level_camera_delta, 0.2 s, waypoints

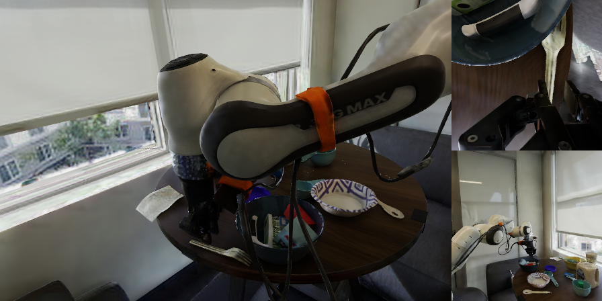R -62 363 441, 0 99 15, -47 13 -87, 25. Camera 412, -3 38 92, 100 8 0

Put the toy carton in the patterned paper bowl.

R547435492502509504510
